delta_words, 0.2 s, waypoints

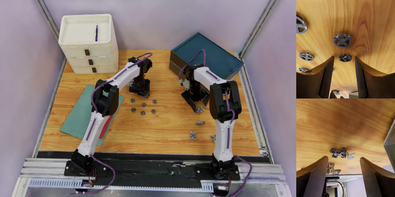R 269 928 490, 19 97 -13, 87 -10 48, 62. L -21 944 587, 1 100 0, 21 0 98, 38. Camera 957, -1 86 51, 100 1 0

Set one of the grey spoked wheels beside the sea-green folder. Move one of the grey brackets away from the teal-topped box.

R left 1 down 17 near 1 tipnear 2 close 1 L right 0 tipaway 1 open 1
